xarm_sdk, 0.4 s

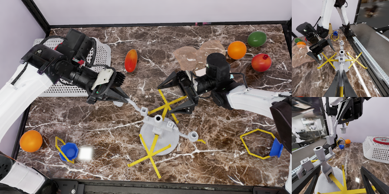R 291 -10 173, -39 92 -3, 92 38 -10, 95. L 245 108 276, -26 -82 -50, -96 29 2, 8. Camera -6 -5 850, 41 8 -91, 4 -100 -7
right.set_servo_cartesian([290.5, -10.4, 173.4, -107.6, -84.0, 40.4])
right.set_gripper_position(845)
left.set_servo_cartesian([244.5, 107.8, 275.6, 177.6, -59.6, -104.7])
left.set_gripper_position(75)

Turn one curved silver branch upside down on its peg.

right.set_servo_cartesian([290.5, -10.4, 173.3, -107.6, -84.0, 40.4])
right.set_gripper_position(848)
left.set_servo_cartesian([240.5, 105.4, 268.5, 178.5, -59.3, -105.8])
left.set_gripper_position(0)
